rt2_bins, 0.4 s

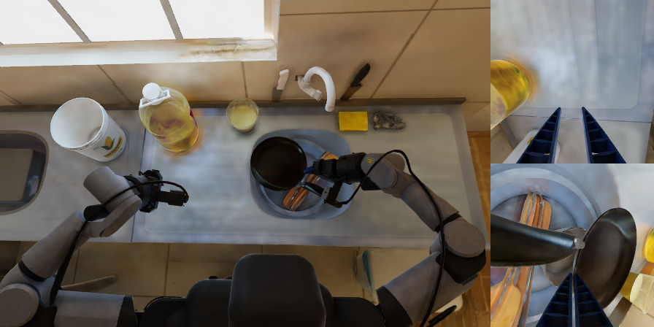R 429 -160 38, 12 63 -77, 13 76 64, 3. L 335 323 152, 25 -4 -97, -96 15 -25, 28. Camera 150 -15 1054, 29 7 -95, 2 -100 -7

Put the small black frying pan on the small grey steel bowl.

0 138 115 118 129 128 130 255 128 128 128 128 128 128 183
